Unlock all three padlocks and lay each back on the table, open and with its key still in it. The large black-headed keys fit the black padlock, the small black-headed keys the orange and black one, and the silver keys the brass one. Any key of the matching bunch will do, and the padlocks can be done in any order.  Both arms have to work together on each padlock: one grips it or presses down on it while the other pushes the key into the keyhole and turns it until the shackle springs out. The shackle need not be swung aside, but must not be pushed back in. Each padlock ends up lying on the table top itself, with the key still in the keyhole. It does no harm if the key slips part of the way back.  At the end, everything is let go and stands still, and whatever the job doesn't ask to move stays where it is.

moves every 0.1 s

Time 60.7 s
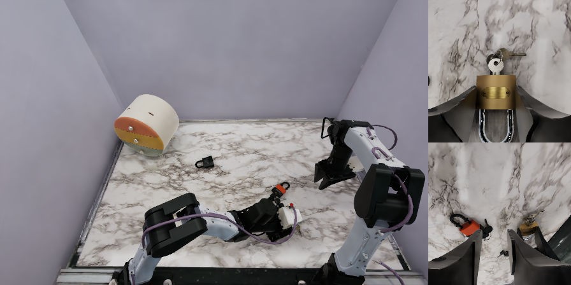C549 R590684350506598481517480403033 L556703321587545518518505402048

R513503503502501495500 L494508503
R512503502502501494500 L497504503
R511503501501501495500 L497504501
R508503500501500496500 L497504500
R504501499 L497504500
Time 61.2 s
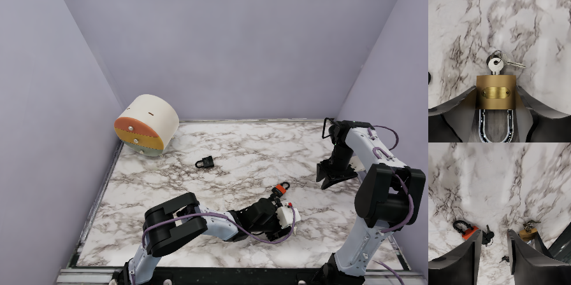C549 R593686351510598482515481403033 L555703321587545519519505402048

R502500499 L497504500
R500498500 L498504500
R499497500 L498504500
R499497500 L498504500
R499497500 L498504500
R499497500 L498504500
R499497500 L498504500
R499497500 L498503500
R499497500 L498504500
R499498500 L498503500
R499498500 L498503499
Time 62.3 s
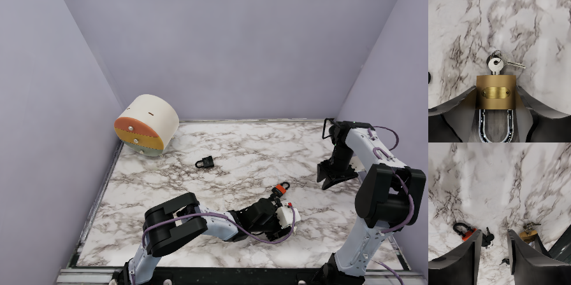C549 R593686351511598482515481403033 L555703321587545519519505402048

L498503499
L498503499
L498503499
L498503500
L498503499
L499500498
L499496497
L499496491499497501490
L499495484499495501490
L497495478499492501490
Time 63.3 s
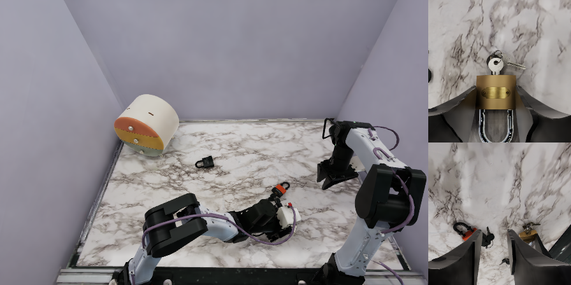C549 R593685351511598483515481403033 L555703321587545521521505402048

L495495472499491501490
L493495471499491501490
L492495472498491500490
L493494480498493500490
L492492485498493499490
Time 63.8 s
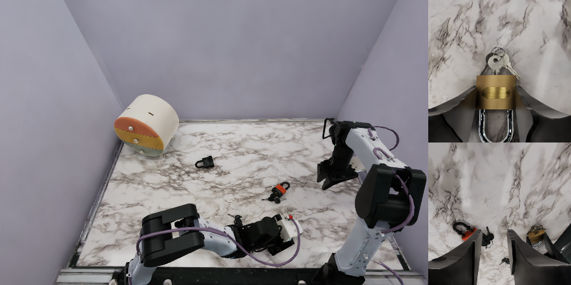C549 R593685351511598482515481403033 L552704313583547531532507406048

L492492488499493499490
L492492487499494499490
L493493486499496499490
L494494487499496499490
L494495488
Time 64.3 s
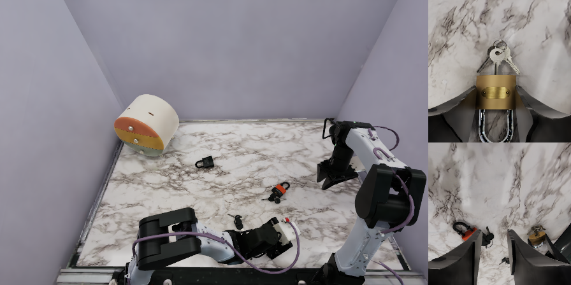C549 R593685351510598482515481403033 L549704311579547539541506409048

L495497489
L496499489499500499490
L497500490
L498501490
L499501490
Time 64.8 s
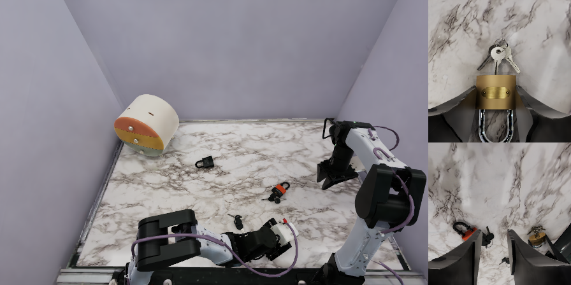C549 R593685351510598482515481403033 L548704311579545541544506410048

L499501490
L499501490
L499501490
L499501490
L499501491
L499501492
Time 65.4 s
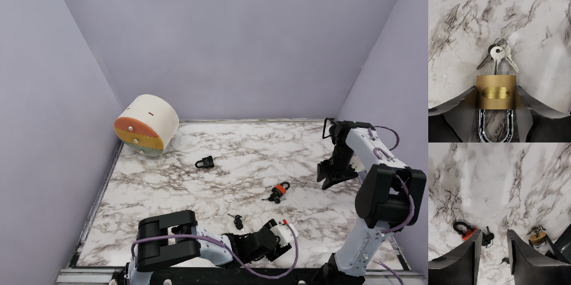C549 R593685351510598483515481403033 L548704310579545542544506411048

L499501493
L499501494
L499501495
L499501496
L500501498
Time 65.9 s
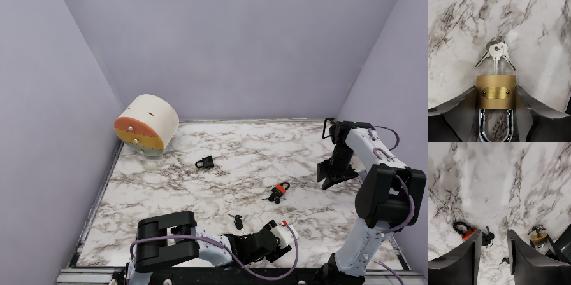C549 R593685351510598483515481403033 L548704309579545541543506410048

hold
hold
hold
hold
R491504489502499500500 L499498500
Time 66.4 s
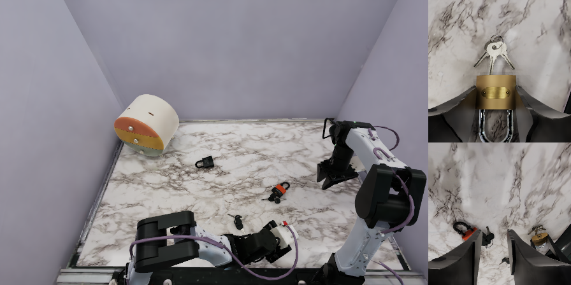C549 R593685351510598483515481403033 L548704308579546540543505410048

R482507478504498500500 L498495500500503501490
R477510470505497500500 L498493501500503501490
R471510470508496500500 L495493503500505500490
R470512475511496500500 L493492507501505499490
R473515477510496500500 L493492508502506499490
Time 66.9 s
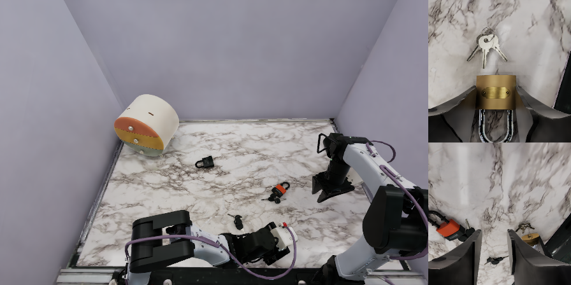C549 R586686339511599487520485403033 L546704306580549534537503407048

R472515477510497501500 L493492511503506498490
R471515478511497501500 L493493512503506498490
R472515478510497502500 L493493513503505498490
R471516476510497503505 L492493514504505497490
R473516477509498504505 L492493514504505497490
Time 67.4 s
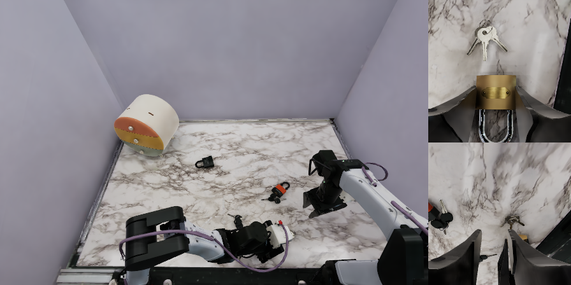C549 R574690326510599500529497404036 L543704306583550524527501404048

R474517478508498504500 L492493514504505497490
R481514486506500503500 L495493514505503497490
R484514490505501502500 L497493514505501497490
R486515491503501502500 L497493514505500497490
R486517490502500502500 L497493514505499497490
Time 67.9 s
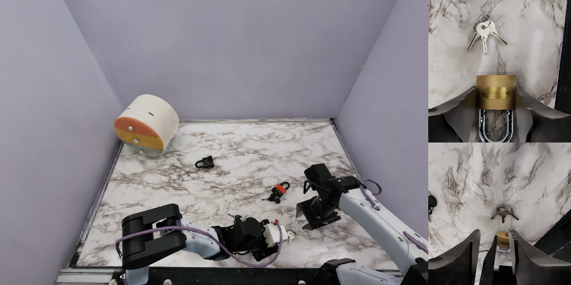C549 R567692319507599507533504406038 L541704306585549519521501402048

R488515491502501502500 L497493515505499497490
R489513493502501502500 L497493515505498498490
R490512494 L498493515504498498490
R491512494502501501500 L498493516504498498490
R492512494 L498493516504498497490
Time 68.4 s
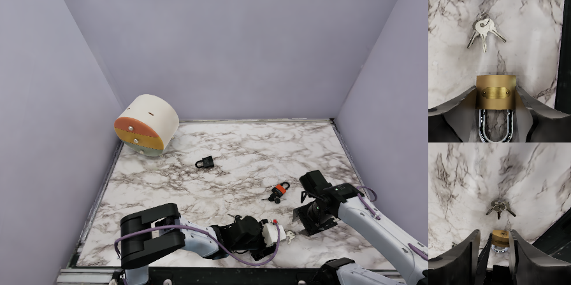C549 R564694316506599509534507406038 L540704306585549517519501402048

R493513494501501501500 L497493516505497498490
R494512496 L497493516505497498490
R496511498 L498493516505496498490
R497510499 L499493516505496497490
R498509500 L499493516505496497490
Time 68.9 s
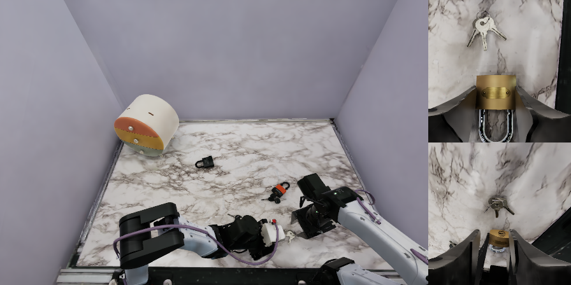C549 R563695314505599510534508406038 L539704306586549516518501402048

R498509499 L500493516505496497490
R498509499 L500493516505496498490
R499508499 L500493515504496498490
R499505501 L501493512504497498490
R500502502 L503493508503498497490
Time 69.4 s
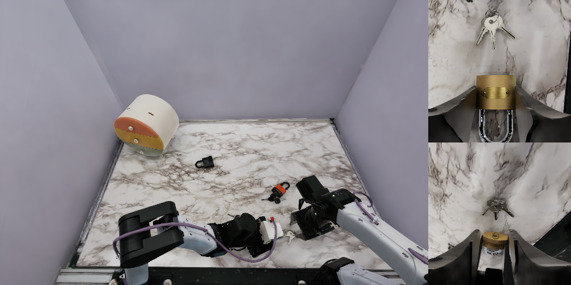C549 R562697314505599511533508406038 L538704309585549518520503402048

R500501501 L504493505503499497490
L504493503502499497490
L504493502502499497490
L505493501501500497490
L505493500
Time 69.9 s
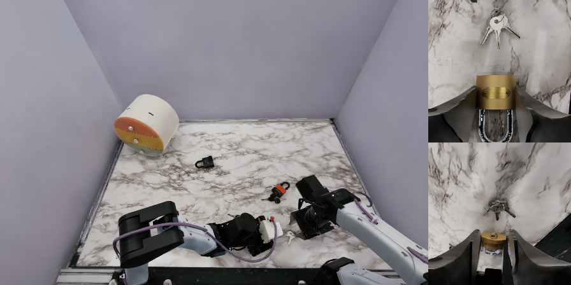C549 R562697314505599511533508406038 L538704310585549521521504402048

L505494499
L505494499
L505494499
L505494499
L505494500
L504494500
L504495500
L503495500
L503496500
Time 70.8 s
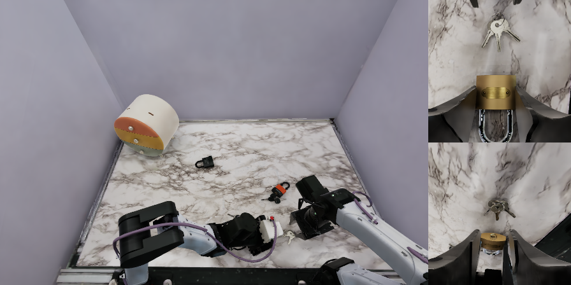C549 R562697314505599511533508406038 L539703310586547521521505402048

L502498500
L502498499
L502498499
L501498499
L501499500
R500509501501500500490 L501499500
R500516501501500500490
R500516501501500500493
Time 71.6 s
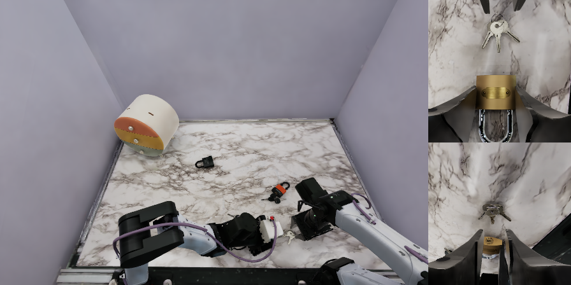C549 R563699313506599509533507406029 L539703310586547521521505402048

R499514506
R497511511505500501500
R498512510505500501500
R498511509504500500500
R498509509504500500500
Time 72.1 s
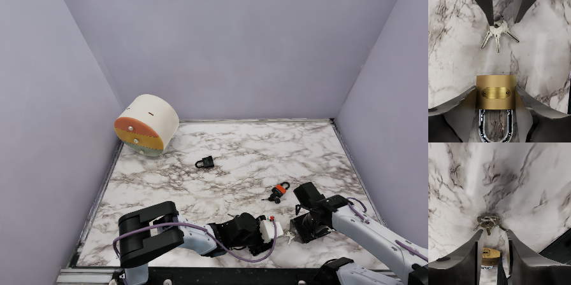C549 R563705312506600508533506406028 L539703310586547520521504402048

R498507509504500500500
R498507509504500500500
R499506508504500500500
R499506508504500500500
R499504507503500500500
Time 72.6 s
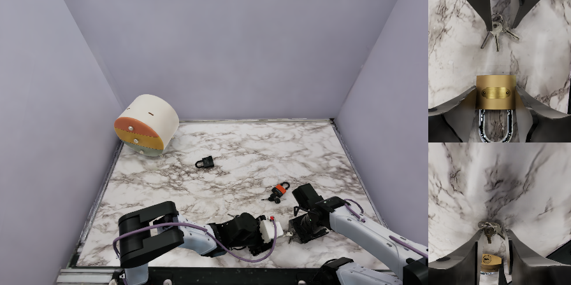C549 R562708313506599509533507406028 L539703310586547520521504402048

R499503506503500500500
R500502505
R500502504
R500502503
R501502503
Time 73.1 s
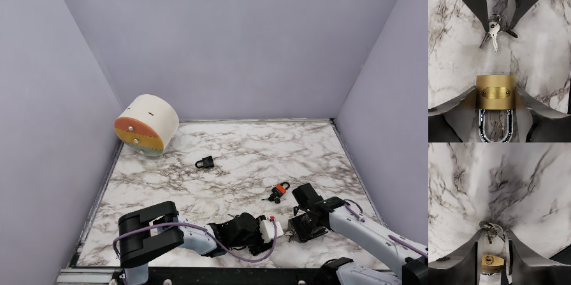C549 R562708314505599511533508406028 L539703310586547520521504402048

R501502502
R501501502
hold
hold
hold
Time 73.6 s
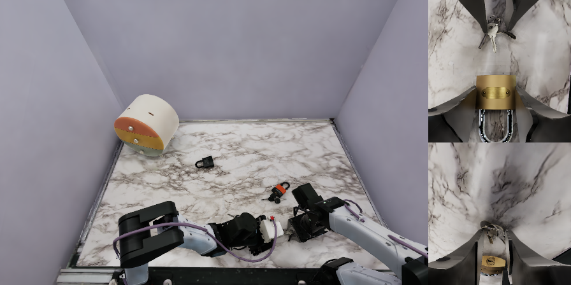C549 R562708315505599512533509406028 L539703310586547520521504402048

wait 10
R501498499
R501495499
R501492499
R500489499
R500489500
R500490500
R498490501
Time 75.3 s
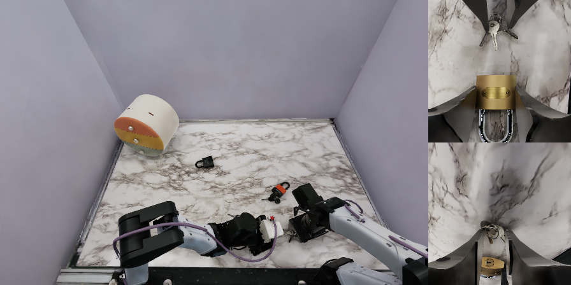C549 R563708314507599512533509406028 L539703310586547520521504402048

R497490502
R497490502
R497490502
R496490503
R495492505502500503500
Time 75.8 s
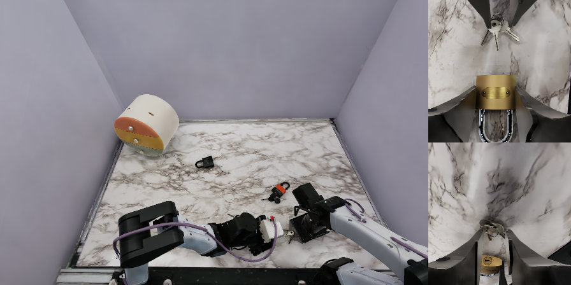C549 R563707314508599511533508406028 L539703310586547520521504402048

R495494505502500503500
R496497503
R497499502
R497499501
R497500502
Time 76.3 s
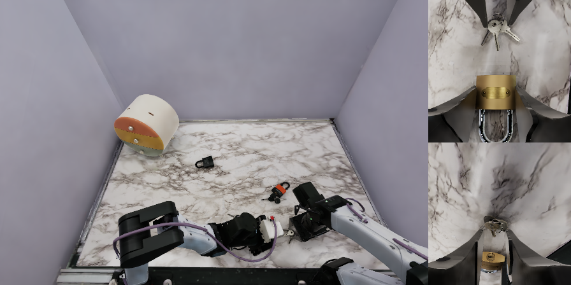C549 R563706314506599512533509406028 L539703310586547520521504402048

R498500502
R499500502
hold
hold
hold
R496499500496498497500
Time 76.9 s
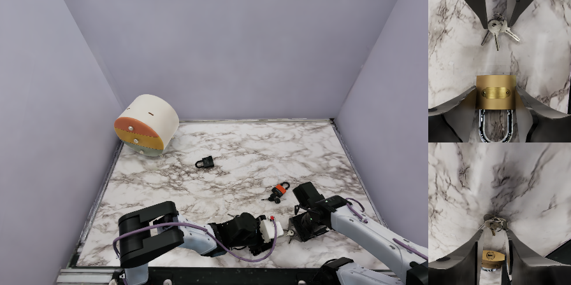C549 R562706314505599511533509406028 L539703310586547520521504402048

R492497500493496494500 L500501499
R492497499491496493500
R494500496491497492487 L500502500
R499503493491499491487 L500503500
R503506492493500492490 L500503500
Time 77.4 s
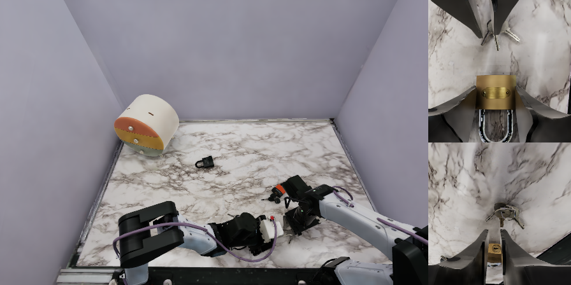C549 R557705316508600504539500408016 L539703310586547520521504402048

R505509493495501493500 L500504500
R507508494498501495500 L500505500
R507509494498501495500 L500505500
R506508494498501495500 L500506499
R506508494498501495500 L499506499
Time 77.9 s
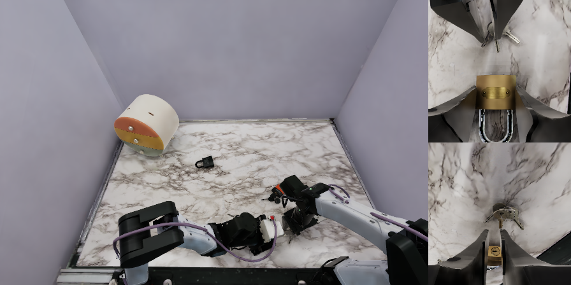C549 R557706316510599502539498408016 L539702310586546521521505402048

R506507495499501496500 L499507499
R506507495499501496500 L499507499
R506507495499501496500 L498507499
R506507495499501496500 L498505499
R505506495499501497500 L499502499
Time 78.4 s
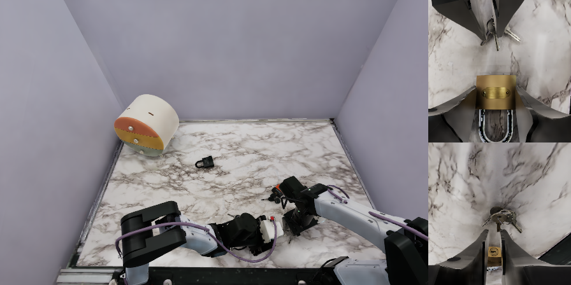C549 R558706316512599501539497408016 L539704310586547521521505402048

R503504496
R501501499 L499501499
L498501500
L498501500
L499501500
L499502499
L499501499
L499501500
L498501500
L499501500
hold
L499501500
hold
L499501500
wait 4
R500501499 L499502500
R499502499 L499502500
R499503499 L499503500
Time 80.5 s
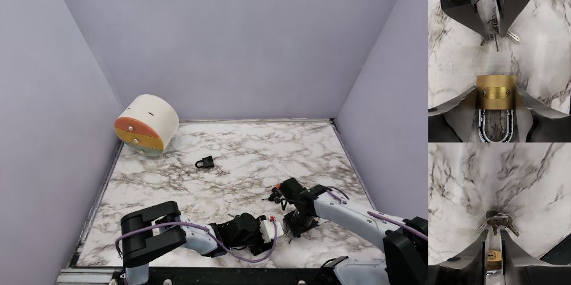C549 R559707315514599501538495408016 L539704310586546521521505402048

R499505499 L499503499
R500505498 L499503499
R500506497 L499503499
R501506496 L499503500
R501506495 L499503500
